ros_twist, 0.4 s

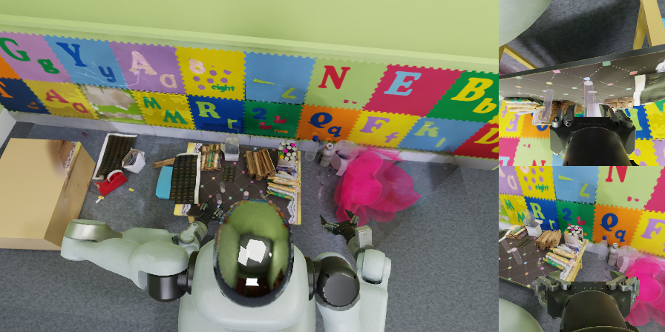R 299 -323 214, 78 22 -58, 27 -96 1, 102. L 393 150 61, 83 -30 -47, 34 94 -1, 49. Camera -116 13 1342, 48 0 -88, 3 -100 2

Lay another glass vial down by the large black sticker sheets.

right_twist: {linear: {x: 0.000, y: 0.000, z: 0.000}, angular: {x: 0.00, y: 0.00, z: 0.00}}
right_gripper: {position: 0.102}
left_twist: {linear: {x: 0.010, y: -0.005, z: -0.006}, angular: {x: -0.01, y: 0.00, z: 0.00}}
left_gripper: {position: 0.009}
